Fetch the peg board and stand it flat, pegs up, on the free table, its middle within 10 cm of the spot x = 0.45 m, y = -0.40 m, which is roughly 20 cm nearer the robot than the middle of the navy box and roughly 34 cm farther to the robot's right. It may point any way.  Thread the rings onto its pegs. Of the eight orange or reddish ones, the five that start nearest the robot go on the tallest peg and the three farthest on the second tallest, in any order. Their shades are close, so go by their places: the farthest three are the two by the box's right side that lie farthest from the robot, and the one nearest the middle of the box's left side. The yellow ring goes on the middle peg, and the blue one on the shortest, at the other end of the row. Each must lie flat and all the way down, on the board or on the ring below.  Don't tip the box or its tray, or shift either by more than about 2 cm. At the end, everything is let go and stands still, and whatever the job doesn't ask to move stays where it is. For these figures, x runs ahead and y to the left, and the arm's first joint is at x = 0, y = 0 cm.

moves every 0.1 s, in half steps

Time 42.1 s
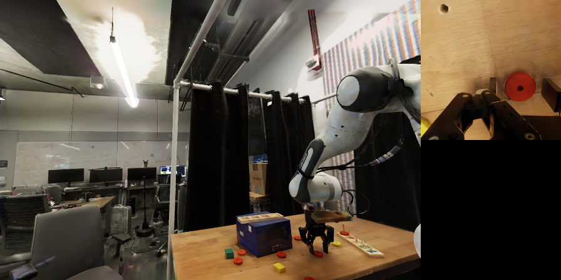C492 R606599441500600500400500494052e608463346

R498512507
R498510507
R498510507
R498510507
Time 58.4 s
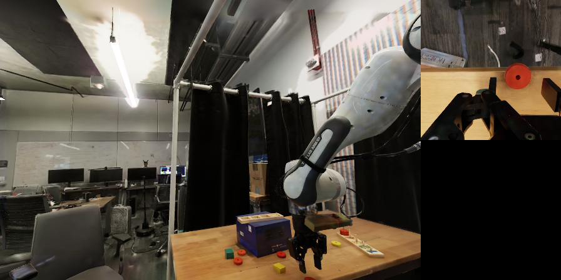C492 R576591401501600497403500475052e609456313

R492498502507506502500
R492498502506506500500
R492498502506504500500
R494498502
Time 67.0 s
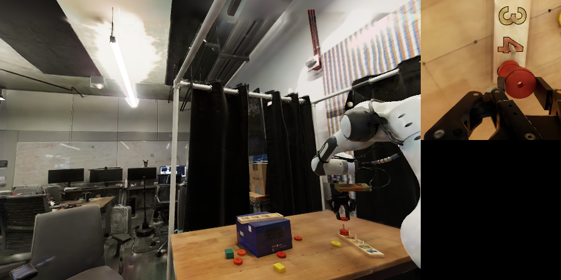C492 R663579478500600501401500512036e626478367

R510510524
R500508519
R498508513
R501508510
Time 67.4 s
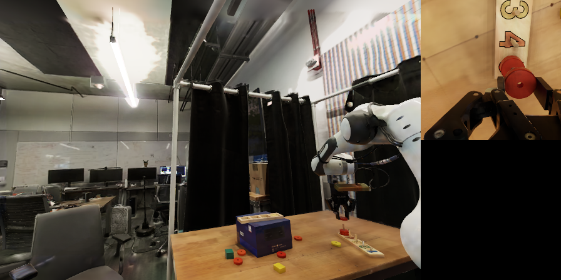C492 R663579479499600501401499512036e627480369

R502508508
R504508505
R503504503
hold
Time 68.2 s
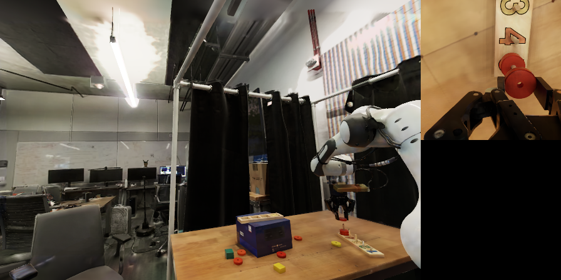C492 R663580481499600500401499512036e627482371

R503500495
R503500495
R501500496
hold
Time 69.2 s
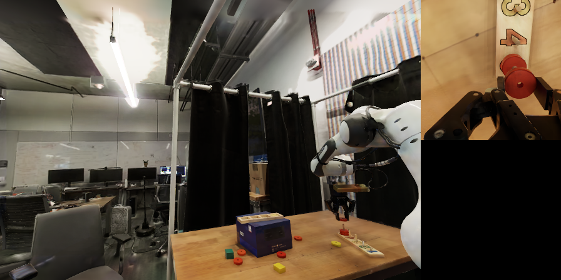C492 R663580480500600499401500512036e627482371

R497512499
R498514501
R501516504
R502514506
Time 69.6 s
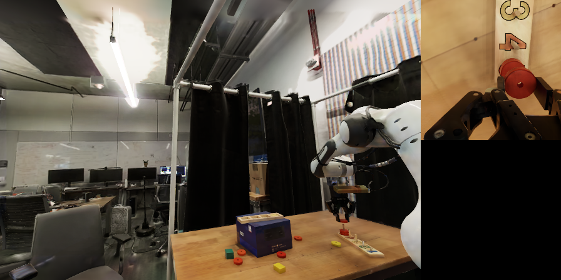C492 R663582479500600498401500512036e627482371

R502510508
R503508510
R504506511
R504506511
R504506511
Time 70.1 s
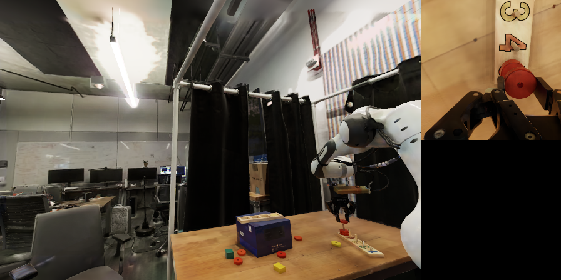C492 R663582479500600498401500512036e627482371

R503506510
R502506508
R502504506
R501502504
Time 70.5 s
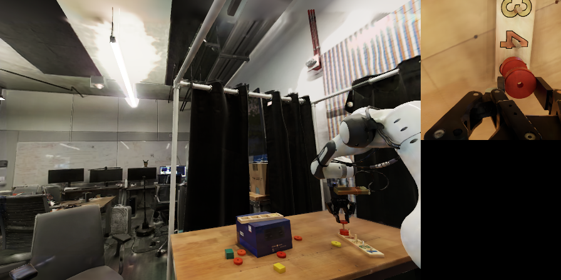C492 R663583480500600499401500512036e627482371

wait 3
R500502500
R500504500
R500508500
R500510500
R500512500
R500512500
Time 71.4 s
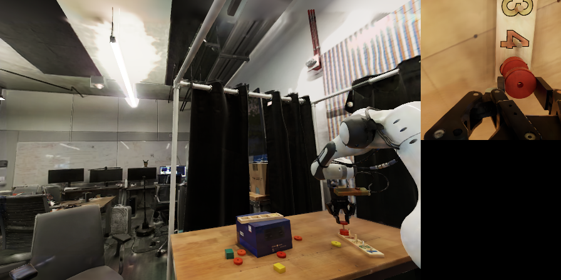C492 R663585480500600500401500512036e627483371

R500508500
R499506498
R499502498
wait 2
R499520498
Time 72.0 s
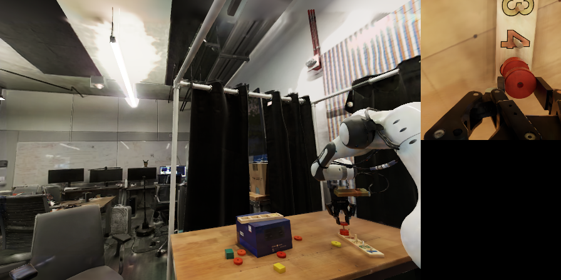C492 R663585480500600500401500512036e627483372

R499540498
R499544498
R499540498
R500526500
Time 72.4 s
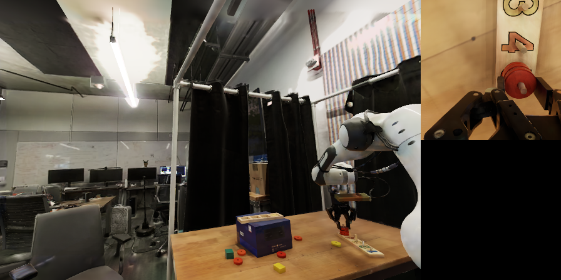C492 R663591480500600499401500512036e627484373

R500512500
R500504500500500500517
R500504500500500500517
R500500500500500500517
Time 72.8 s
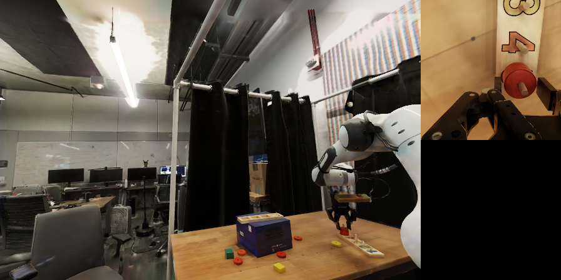C492 R663592480500600500401500512046e628485373

R500494500500500500510
R500460500
R500428500
R489388476
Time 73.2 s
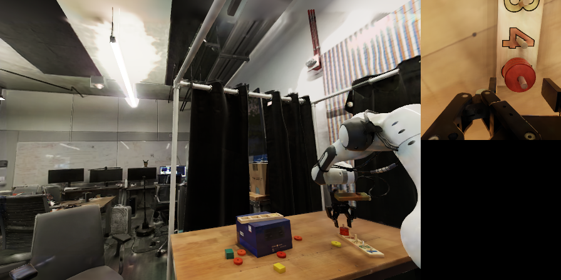C492 R664588481501600501401501512053e627483372

R475360447
R465364427
R458380412
R464426425
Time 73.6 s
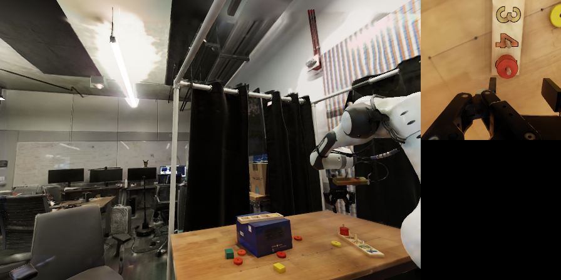C492 R661569476501600502401501512053e624475364

R474464441
R483490459494500502500
R489502470494500502500
R491502478
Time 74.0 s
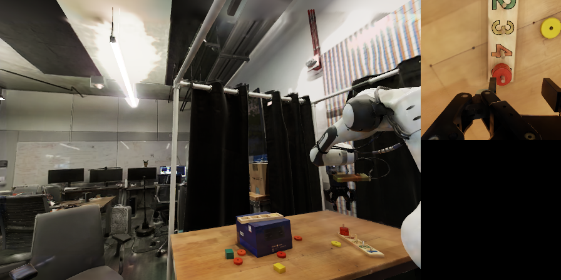C492 R659567472501600501401501512053e623472360

R492496481
R493492485
R495490489
R496492493
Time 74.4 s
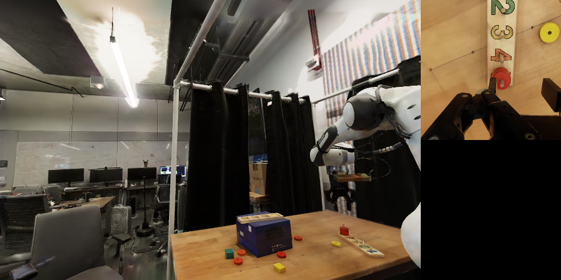C492 R658567470500600500401500512053e622471359

R496496495
hold
hold
hold
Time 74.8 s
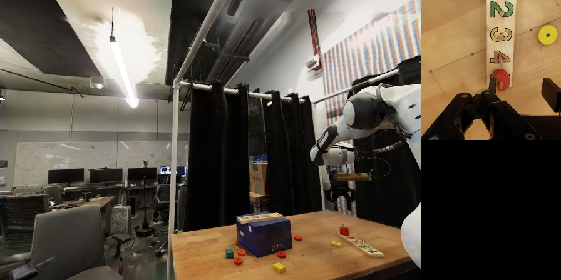C492 R658566470500600500401500512053e622471358

hold
R501502504
R501502504
R501502504
R501502504
R503502503
R503502503
R493500504e497500499
R462498505504494501500e486490490
R417494503508488500500e471478473
R365490496515480500500e453464450
R318486481521474500500e439450423
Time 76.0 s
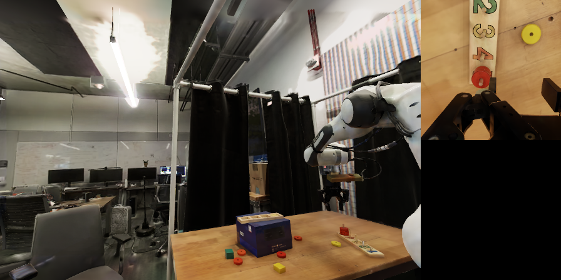C492 R646566471501600502400501505053e618469356

R286482457525470501500e432440395
R269482429528468502500e435436369
R266486400531466505500e445440349
R279492373531466507500e463446338
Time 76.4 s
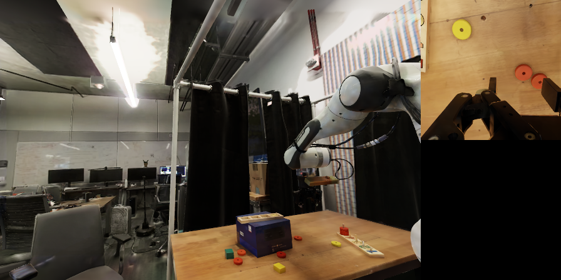C492 R610565465500599514401502487053e609462343

R301498356530468510500e480456333
R329504346528470510500e496468336
R357506349526472511500e509478346
R389506363524476509500e519488364
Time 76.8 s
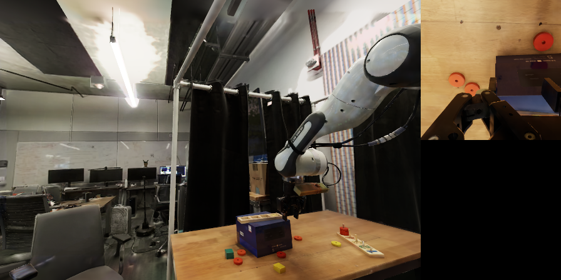C492 R581567446494597525405501470053e606457324

R418504385520482511500e524494388
R452500419516490510500e523498418
R477496453511496509500e517500447
R494494479508500506500
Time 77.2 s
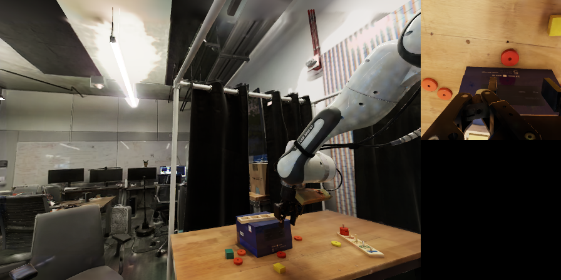C492 R573568433490595529407501463053e608456313

R500492494506500506500
R498494501506500505500
R499494503506500505500
R499494503504500505500
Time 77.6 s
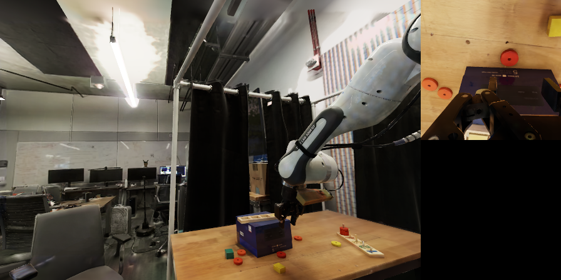C492 R573568433489595531407501464053e609457312

R498496501504500505500
R500496500
hold
hold
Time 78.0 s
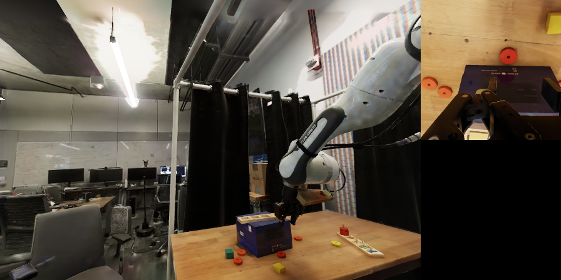C492 R573567433488594532407500464053e609457311

hold
hold
hold
hold
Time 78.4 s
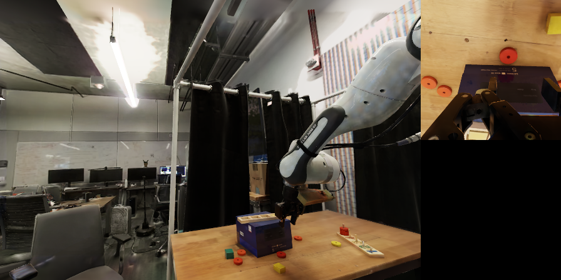C492 R573567433487594532407500463053e609457311

R495528512
R492556521
R489576526
R487594533
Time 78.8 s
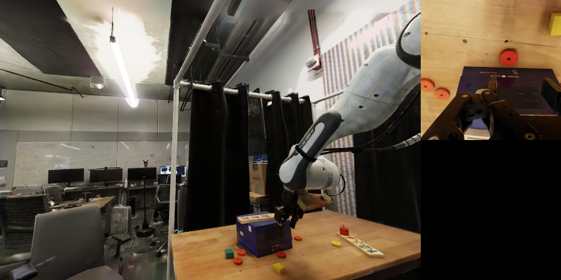C492 R572572434487594533407500463053e608457316

R485602540
R485596540
R484590543
R484578543
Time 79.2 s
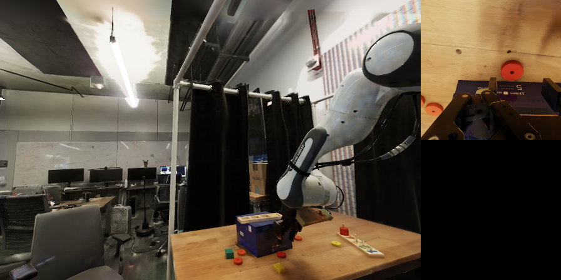C492 R571585437487594533407500463053e604458328

R486568542
R486558538
R487548533
R486536529
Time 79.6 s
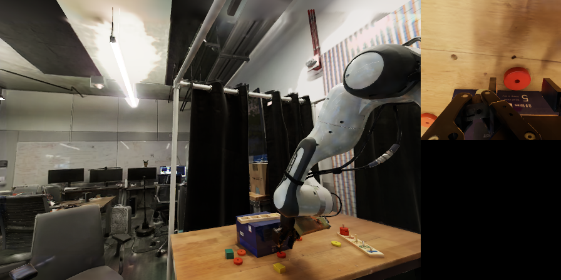C492 R570593440488594532407500463053e601460337

R487530525
R486528523
R486528521
R486526521
